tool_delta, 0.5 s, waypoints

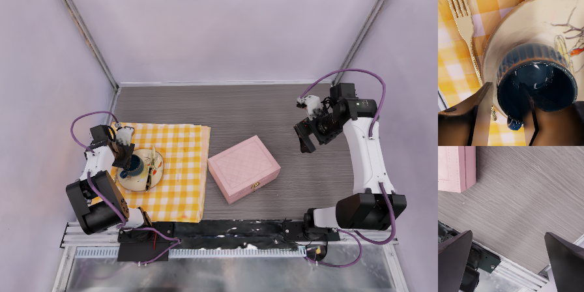R 311 717 425, -25 91 32, 81 2 58, 86. L -403 886 433, -4 89 45, 98 13 -18, 30. Camera 947, -1 87 50, 100 1 0

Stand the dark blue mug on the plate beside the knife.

R500500500500500500501 L505524406485508495553
